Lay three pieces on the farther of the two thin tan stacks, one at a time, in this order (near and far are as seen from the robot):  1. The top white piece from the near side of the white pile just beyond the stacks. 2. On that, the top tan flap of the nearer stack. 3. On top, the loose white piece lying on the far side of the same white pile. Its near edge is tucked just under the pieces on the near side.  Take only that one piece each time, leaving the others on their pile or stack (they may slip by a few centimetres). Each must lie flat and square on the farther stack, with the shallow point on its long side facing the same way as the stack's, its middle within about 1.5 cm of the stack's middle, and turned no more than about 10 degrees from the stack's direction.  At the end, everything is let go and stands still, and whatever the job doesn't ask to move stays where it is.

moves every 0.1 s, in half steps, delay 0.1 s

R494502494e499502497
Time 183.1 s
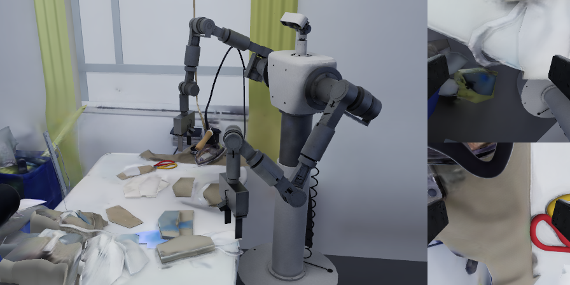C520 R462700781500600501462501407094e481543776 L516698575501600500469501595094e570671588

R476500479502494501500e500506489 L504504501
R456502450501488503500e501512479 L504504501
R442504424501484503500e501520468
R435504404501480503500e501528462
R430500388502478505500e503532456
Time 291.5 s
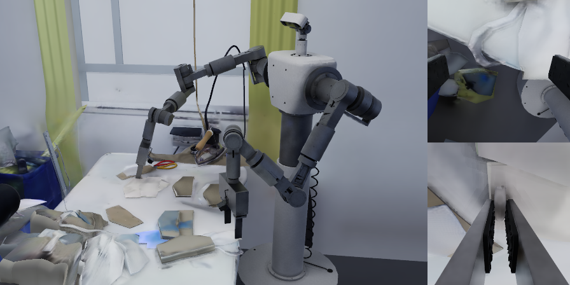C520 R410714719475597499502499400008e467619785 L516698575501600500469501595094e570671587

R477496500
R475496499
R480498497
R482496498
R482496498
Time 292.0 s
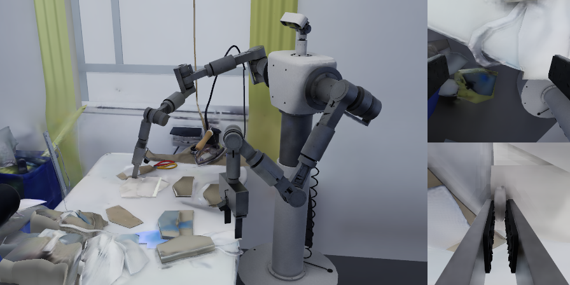C520 R404714720475597500502500400008e468618782 L516698575501600500469501595094e570671587

R484498498
R486498497
R488498498
R488498498
R492498499
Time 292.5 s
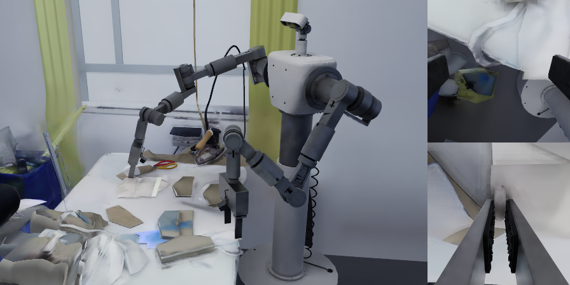C520 R400713720475597500502500400008e468617778 L516698575501600500469501595094e570671587

R494488500
R494476500
R492472499
R494480500
R498492499
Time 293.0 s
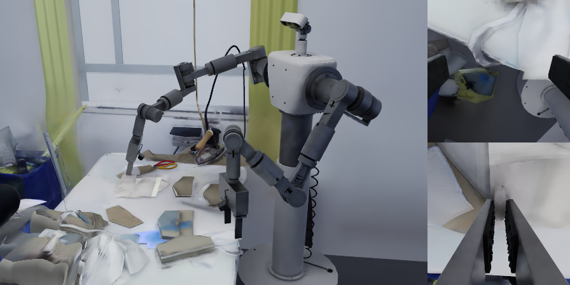C520 R398708719474597499502499400008e468615777 L516698575501600500469501595094e570671587

hold
hold
hold
R500488494
R500478487
R498476487
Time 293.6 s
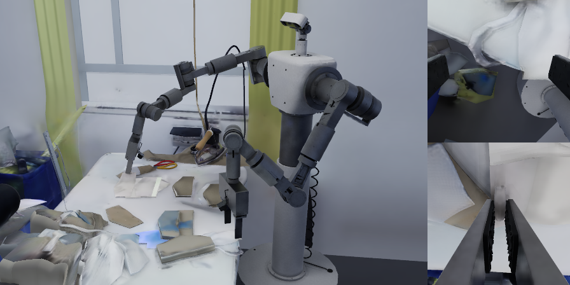C520 R398707718474597499502499400008e468614777 L516698575501600500469501595094e570671587

R501476485
R501476485497500501493
R499476485
R498476487
R500480487498500499493
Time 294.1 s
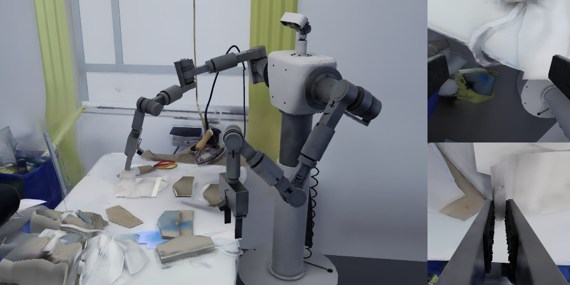C520 R398700714474596498502498400008e468610774 L516698575501600500469501595094e570671587

R501480485
R500476487
R501474485498500499493
R501476485
R498476487
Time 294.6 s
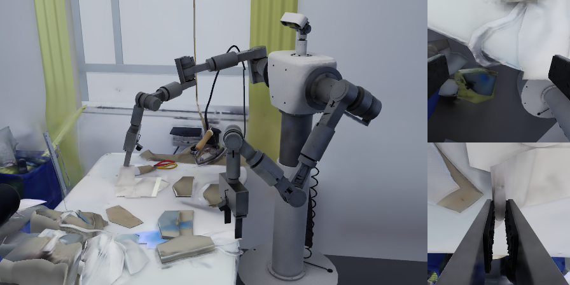C520 R398694711474597496502497400008e469607772 L516698575501600500469501595094e570671587

R499476485497500501493
R501476485e501488496
R500480489
R500478487
R500476487498500499493
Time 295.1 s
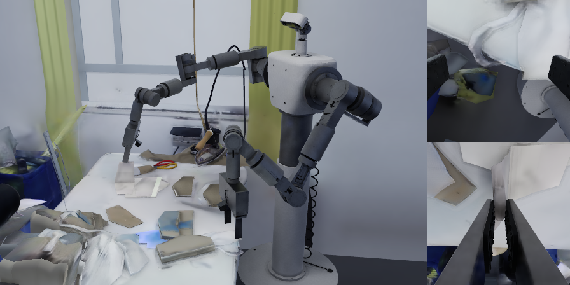C520 R398687707474596495502496400008e470603769 L516698575501600500469501595094e570671587

R501476485
R500476487
R500474487498500499493
R501474485
R501476485
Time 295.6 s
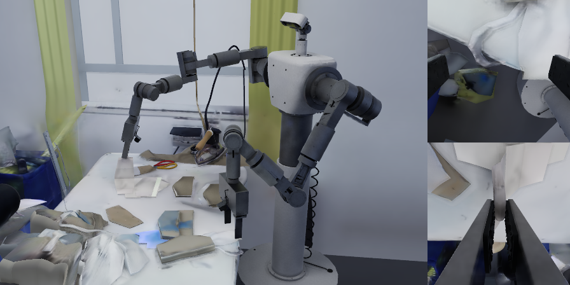C520 R398681704475597494502494400008e471599765 L516698575501600500469501595094e570671587

R500478487497500501493
R500478489e501490498
R500478489
R500474487
R500474487498500499493
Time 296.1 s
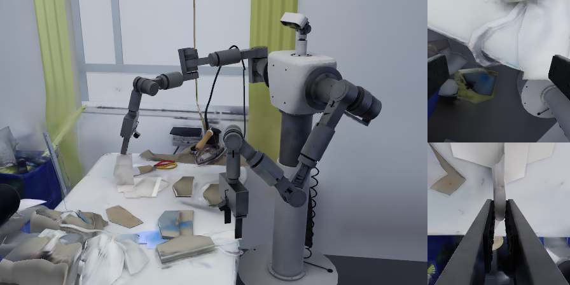C520 R398675700474596493502493400008e473596762 L516698575501600500469501595094e570671587

R500474487
R500474487
R501474485497500501493e511484483
R500478487e508488490
R503482486
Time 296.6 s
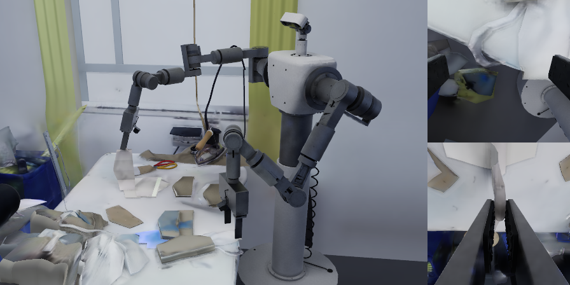C520 R399668696474596491502491400008e477590755 L516698575501600500469501595094e570671587

R506484479498500499493
R507484475
R508484477498500499493
R506484479
R504484476498500499493
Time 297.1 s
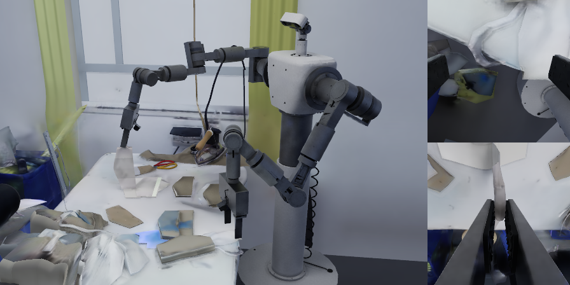C520 R401664692474596489502489401008e482587749 L516698575501600500469501595094e570671587

R503486480
R512492485499502497493
R522498487
R524500487
R524500487e454548558
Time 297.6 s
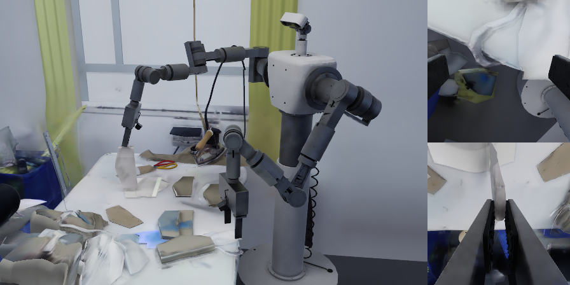C520 R404662687475596488501488401008e482587748 L516698575501600500469501595094e570671587

R526500488e441558575
R519506500498500499493e466534547
R522502493e482518527
R520502492
R522502493
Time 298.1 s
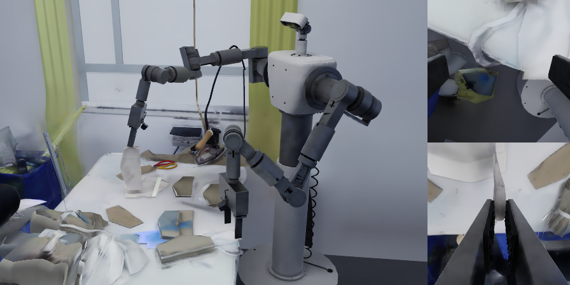C520 R410661683475596486502486401008e476594756 L516698575501600500469501595094e570671587

R524500492498502499493
R523500489
R522502491
R524502492
R525502490
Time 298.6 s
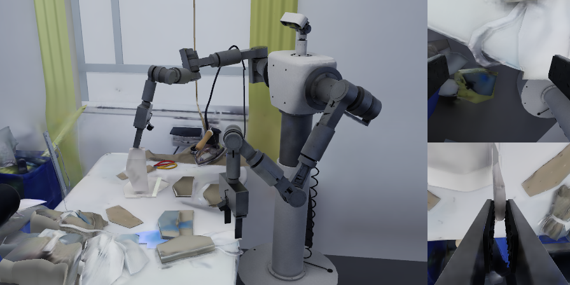C520 R418661680475596485501485401008e475597758 L516698575501600500469501595094e570671587

R525502490497500501493
R522500491
R520502492501500498493
R521502488499502497493
R524502487
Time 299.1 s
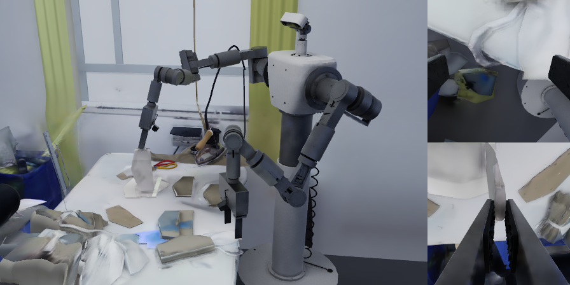C520 R423661678475596485500484401008e474599759 L516698575501600500469501595094e570671587

R526502488499500497493
R524502487
R524502487499500496493
R526502488
R521502488
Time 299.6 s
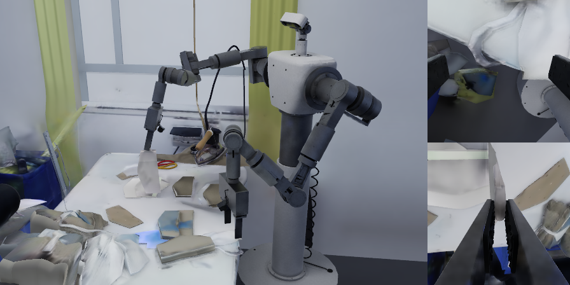C520 R429662675477596484499483401008e475600758 L516698575501600500469501595094e570671587

R520502490499502497493
R523502489
R524504487499500497493
R524504485
R524502487499500497493
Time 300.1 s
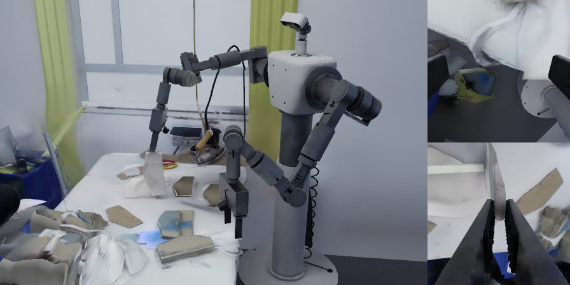C520 R436662671479596483498482402008e476601756 L516698575501600500469501595094e570671587

R526502488499500496493
R526504488
R521502488499502497493
R521502488e501494498
R524504487499500497493e501494496
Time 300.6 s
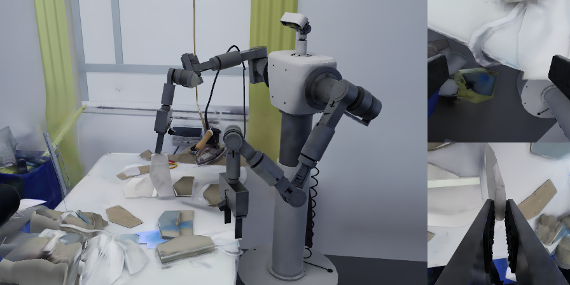C520 R443664668482597483496482402008e477602754 L516698575501600500469501595094e570671587

R524504487
R524504487499502497493
R524504487
R524504487499500497493
R524504487
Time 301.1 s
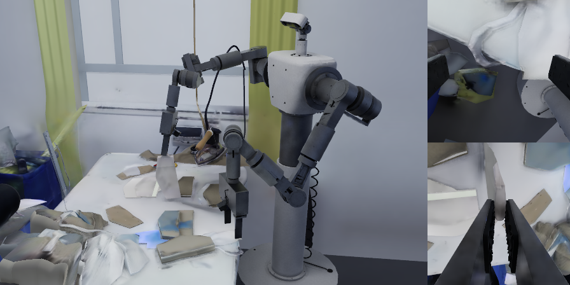C520 R449664664484597482496481402008e478602752 L516698575501600500469501595094e570671587

R521504488499500497493
R520494490
R520488490
R521486488
R521486488
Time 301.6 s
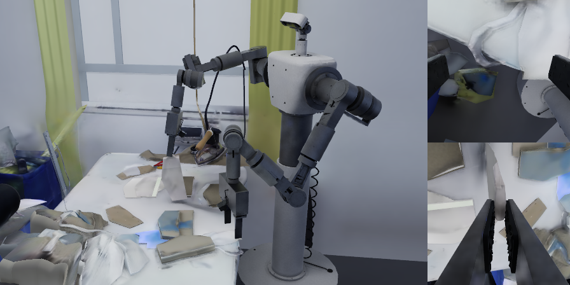C520 R454663662485597481495480402008e480602751 L516698575501600500469501595094e570671587

R521484488
R519484488e506480489
R519484488e506478489
R516488491
R508496496
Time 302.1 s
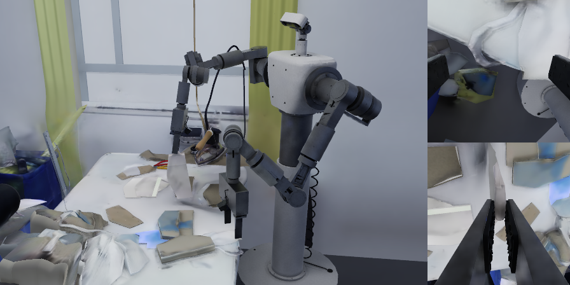C520 R460659659486597481495480402008e481598748 L516698575501600500469501595094e570671587

hold
hold
hold
hold
hold
